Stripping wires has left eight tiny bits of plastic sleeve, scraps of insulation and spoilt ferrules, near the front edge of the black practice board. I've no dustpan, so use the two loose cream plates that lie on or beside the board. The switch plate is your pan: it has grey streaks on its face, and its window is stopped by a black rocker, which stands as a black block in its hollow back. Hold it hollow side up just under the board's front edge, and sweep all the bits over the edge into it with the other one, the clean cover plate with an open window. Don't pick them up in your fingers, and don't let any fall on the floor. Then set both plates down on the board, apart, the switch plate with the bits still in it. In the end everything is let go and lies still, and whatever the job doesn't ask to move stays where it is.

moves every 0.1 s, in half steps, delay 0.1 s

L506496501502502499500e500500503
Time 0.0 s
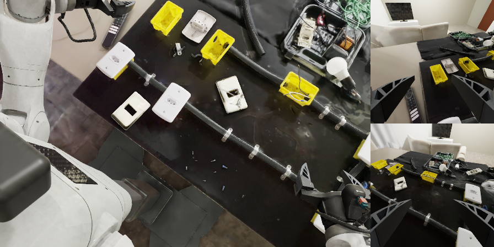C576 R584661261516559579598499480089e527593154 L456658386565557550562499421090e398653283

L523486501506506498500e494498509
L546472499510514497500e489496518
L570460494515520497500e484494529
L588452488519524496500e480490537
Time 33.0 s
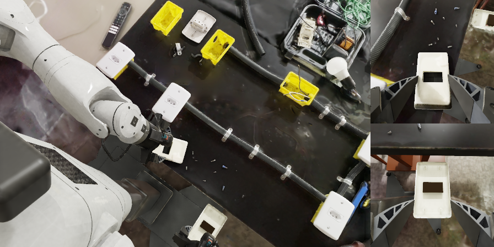C576 R512714214521593531581500442072e554597184 L484704282538592490474500403072e400619336

hold
hold
hold
hold
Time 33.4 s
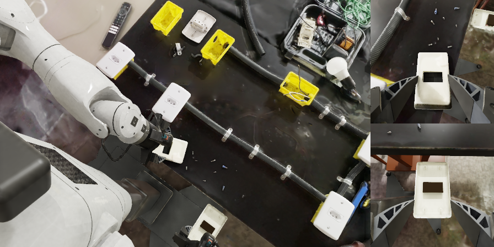C576 R512714214521593531581500442072e554597184 L484704282538592490474500403072e401620336

R510500507497500502490 L515500494501496502490
R519500513 L529500489502492506490
R522496523 L550500481501494504490
R517498523 L563500478e577506493
R513498525 L565500484498506501490e585484505
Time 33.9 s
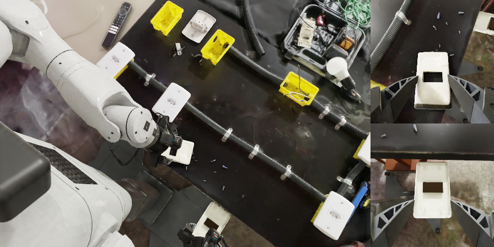C576 R515714216521594529581500442072e553594181 L491704280536593492478500402072e408622334

R512498523 L565498497502516503490
R506498515 L556498509504528502490
R502498506 L547498510503536500490e572436517
L540500518504538502490e575420517
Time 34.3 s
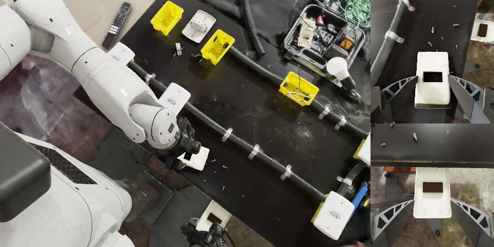C576 R517714219521593529581500442072e553594181 L502704277532594486464498407072e423617335

L542496524507538500490
R497498502 L543496518506538498490
R497498502 L541498509504538499490
L542500507504538502490e575440480
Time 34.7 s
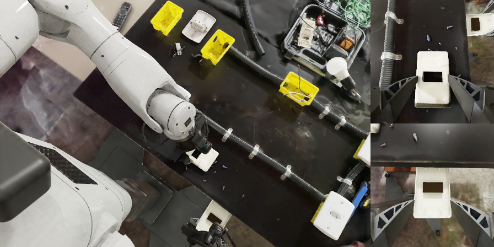C576 R517714219521593529581500442072e553593181 L509704279527594479440499420072e436605336

L542500504506540501490e574444473
L542498504507540500490
L540498498506538501490
L542500487506538501490
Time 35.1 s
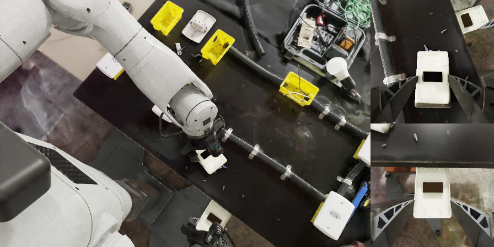C576 R517714219521593529581500442072e553593181 L517704278519594473420499440072e450596331

L545500477506538501490
L537500463503522500490
L533500456503508500490
L521500450501498502490
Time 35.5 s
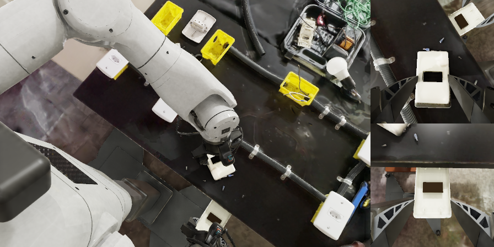C576 R517714219521593529581500442072e553593181 L525704273513595473410500457072e460593322

L515500449500492500490e510530480
L510502456500488500490e500536490
L507502458498484501490
L503502463498482501490
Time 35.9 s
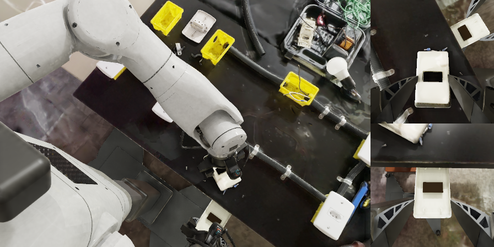C576 R517714219521593529581500442072e553593181 L528704265515596475413501451072e462598318

L500500466498484501490
L488484484498486501490
L480468500498490501490
L460478519498486501490
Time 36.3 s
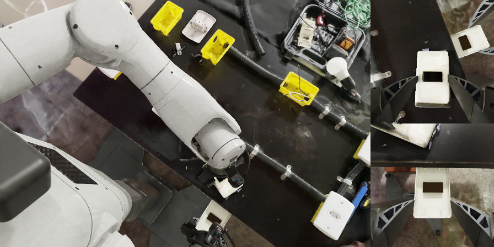C576 R517714219521593529581500442072e553593181 L527702261516596477418500442072e460601319

L444490531501482502490
L436502527500484503490e459494542
L435502520500484503490e461488538
L433500534504482502490
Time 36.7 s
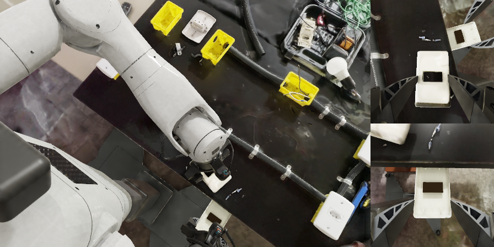C576 R517714219521593529581500442072e553593181 L517700265518596479426500433072e452601327

L435500530501484502490
L433502524500482503490e453492534
L432500525500482503490e458482531
L435500530502484503490
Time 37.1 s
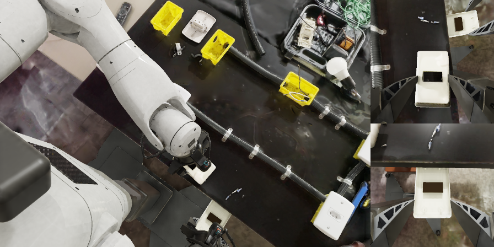C576 R517714219521593529581500442072e553593181 L504700271520597483434500424072e443601334

L436500532501482502490
L431502528500482503490e453480527
L435502523500484503490e465472520
L459512522504490502490
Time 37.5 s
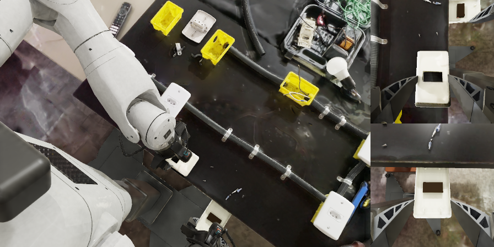C576 R517714219521593529581500442072e553593181 L491700276521597486444500417072e434599339

L473524514501494502490
L484524505
L492516503e510492497
L516506491501500502490e533490488
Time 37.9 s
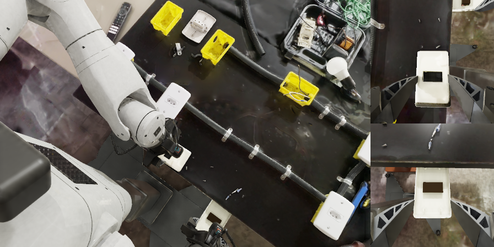C576 R517714219521593529581500442072e553593181 L487703278521597487448500415072e432598340

L531502485502504503490
L552500472501506502490
L558500465
L559500459501504502490
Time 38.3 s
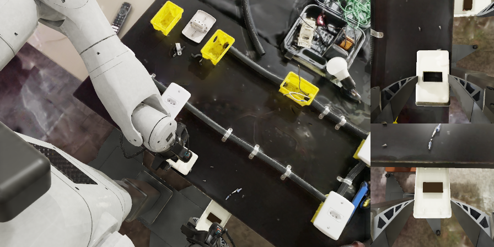C576 R517714219521593529581500442072e553593181 L494704275519598488446500416072e440597336

L558502458502504503490e572492453
L561500458502504503490e574486449
L560498464505504504490
L558498465502504503490
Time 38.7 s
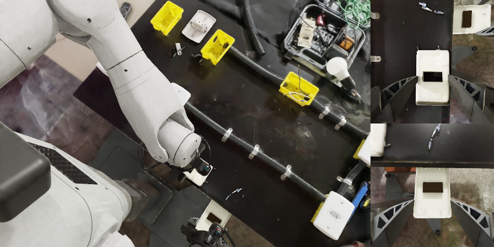C576 R517714219521593529581500442072e553593181 L505704268516598490444500417072e453597328

L555500460501502502490
L548500465502502503490e548490447
L543500464e545486447
L540500476
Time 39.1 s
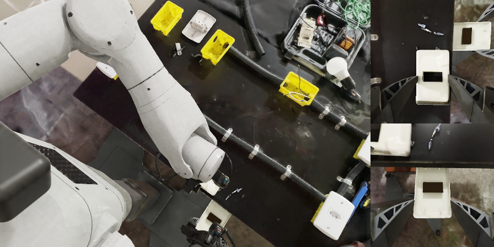C576 R517714219521593529581500442072e553593181 L515704260513599490443499418072e462597318

L533500481
L525500480
L522500479500500503490
L518484494498500497490
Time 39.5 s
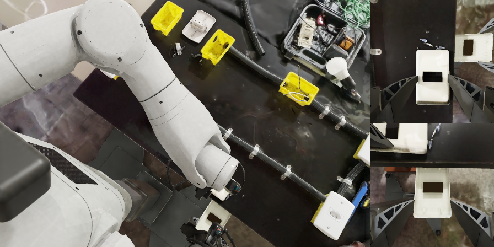C576 R517714219521593529581500442072e553593181 L521704257513599492443501418072e466596313

L518468511493500488490
L538476532490502480490
L556490543490500475490e479492533
L555498541492500479490
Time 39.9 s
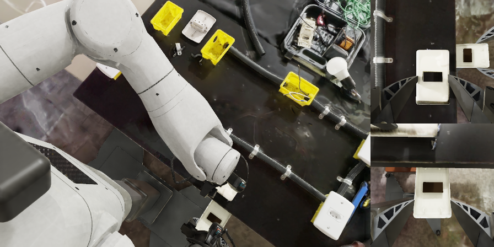C576 R517714219521593529581500442072e553593181 L528699258523596485442502419072e465594316

L548502539493500480490
L545504534491500481490
L535506531492498486490
L528506524495498489490e484524512
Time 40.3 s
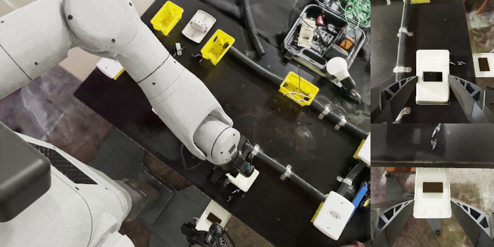C576 R517714219521593529581500442072e553593181 L538699265537591479442505419072e462595319

L521506515497500492490e485526511
L509512506
L503518500
L500518500
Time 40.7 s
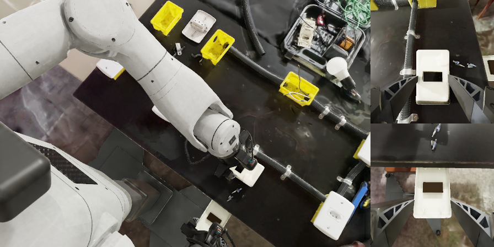C576 R517714219521593529581500442072e553593181 L542701268541589478442507419072e460598321

L499516498
L500514500
L500516500
L498514501e491520501
